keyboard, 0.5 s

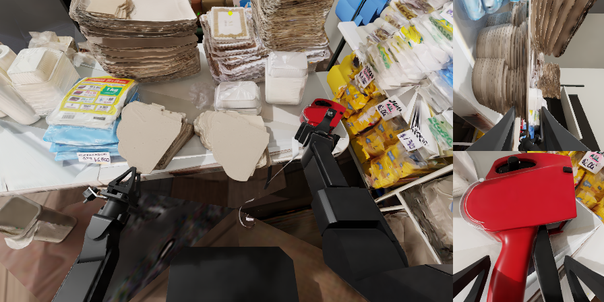R 332 620 425, 36 64 68, 88 0 -47, 85. L -273 551 239, 23 2 97, 0 -100 2, 29. Base. Camera 648, 0 87 50, 100 0 0

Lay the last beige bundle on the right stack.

L> d1 r1 w1 x29
